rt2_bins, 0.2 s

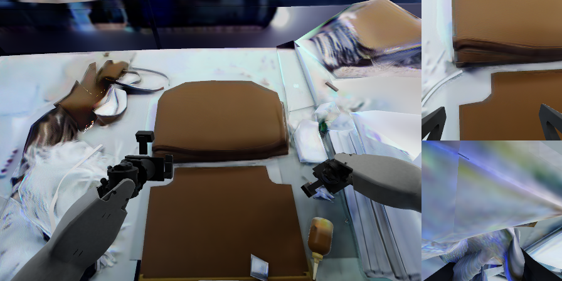R 443 -362 65, 15 -27 -95, 88 47 1, 39. L 440 239 220, 60 -7 -79, -5 -100 6, 89. Base. Head 0 58. Camera 154 61 812, 53 1 -85, 1 -100 -1

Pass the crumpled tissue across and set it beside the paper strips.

0 132 144 144 145 134 124 164 128 121 129 119 120 118 4 128 128 128 128 128
